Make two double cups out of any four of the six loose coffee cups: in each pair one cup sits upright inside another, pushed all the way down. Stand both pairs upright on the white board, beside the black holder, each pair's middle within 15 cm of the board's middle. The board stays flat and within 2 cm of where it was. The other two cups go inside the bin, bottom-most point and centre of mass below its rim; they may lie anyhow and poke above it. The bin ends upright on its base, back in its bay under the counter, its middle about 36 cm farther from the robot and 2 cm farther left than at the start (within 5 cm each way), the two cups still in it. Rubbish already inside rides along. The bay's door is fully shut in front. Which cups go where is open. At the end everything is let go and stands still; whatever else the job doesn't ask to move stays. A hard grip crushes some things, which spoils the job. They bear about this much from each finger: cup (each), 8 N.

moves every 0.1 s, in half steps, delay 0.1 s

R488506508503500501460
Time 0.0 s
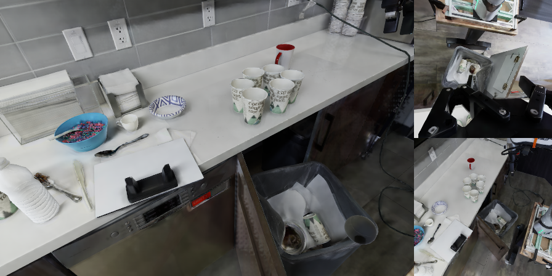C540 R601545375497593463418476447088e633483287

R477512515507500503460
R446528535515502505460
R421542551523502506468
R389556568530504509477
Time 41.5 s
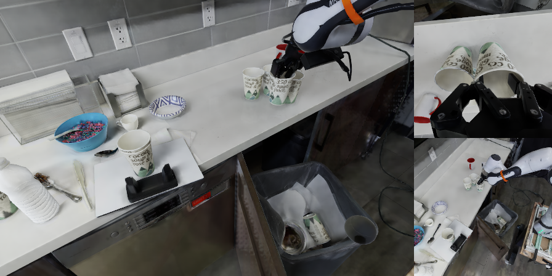C540 R559594435481592535410498457052e613491312

R508474505498504494500
R506488506498504494500
R506492506497504492500
R506492506497504492500
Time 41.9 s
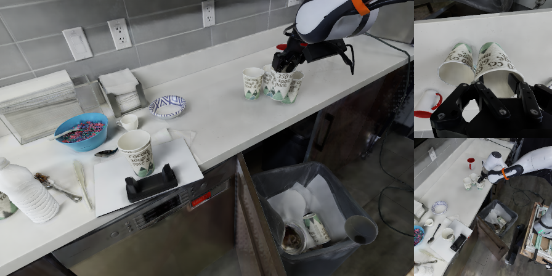C540 R560590434481592535410498456052e614490310

R506492506498504494500
R503492508498504497500
R500494507
R499496506
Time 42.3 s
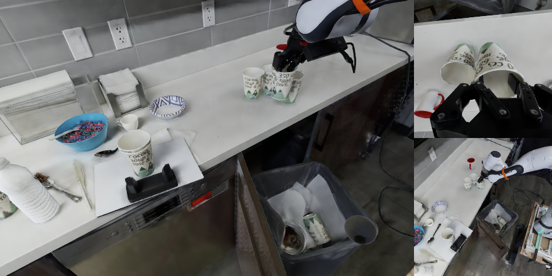C540 R560589434484593534409500458052e614490310

R499500506
R498504504
R499506503
R499506503
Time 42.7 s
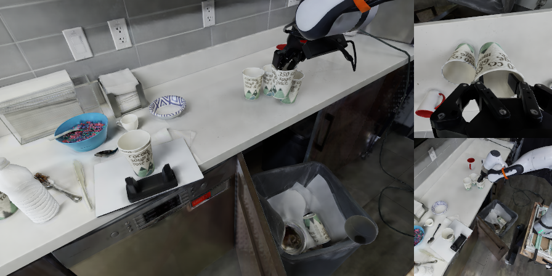C540 R560589435484593534409500458052e614490310

R499504503
hold
hold
hold
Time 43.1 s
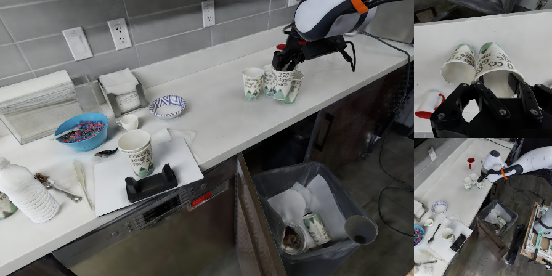C540 R560589435485593533409500458052e613490311

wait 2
R485498491500498500500
R472498483500494500500
R436498461500488500500
R405498443500482500500
R373498418500476500500
R354496404500474500500
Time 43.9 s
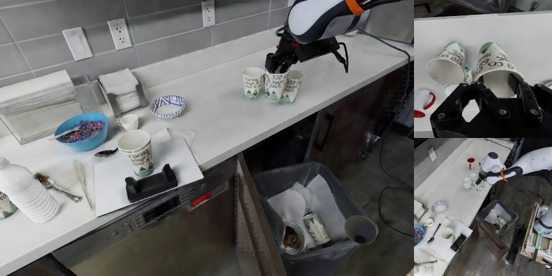C540 R551589430483593533412500453052e612490310

R345496398500472500500
R346494395500472500500
R348494399501472502500
R348494403502472499500
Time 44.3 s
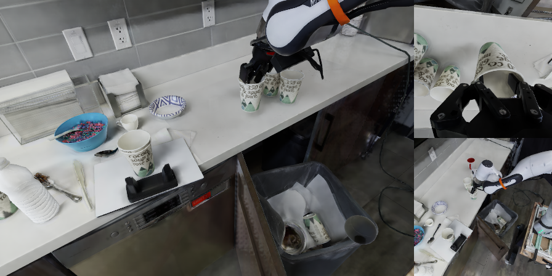C540 R527589415478593529420500440052e608491307

R348498406502472499500
R344500408500472500500
R343502409499470498500
R342502412499470498500
